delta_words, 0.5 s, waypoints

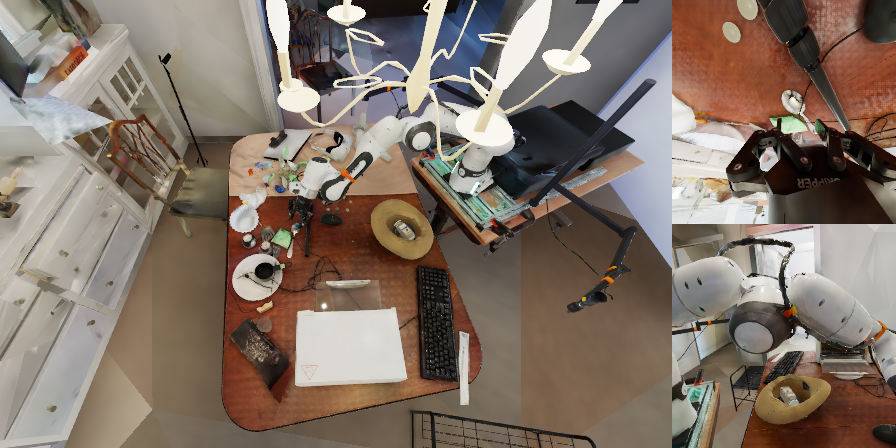R -195 1136 748, -38 85 -38, 77 6 -64, 63. Camera 1195, 0 84 55, 100 0 0

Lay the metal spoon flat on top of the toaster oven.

R left 8 down 18 away 10 tipnear 3 cw 6 tipright 1 open 7
